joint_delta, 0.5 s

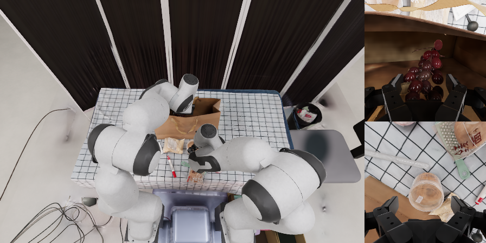R joints 17 -8 17 -163 2 168 128, 352 -30 130, 20 9 -98, -62 78 -5, 85. L joints -7 7 -14 -124 16 131 100, 528 76 213, 9 17 -98, -5 99 16, 68. Camera -95 27 1182, 50 3 -86, 4 -100 -1

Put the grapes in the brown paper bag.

L502527507477525550477461
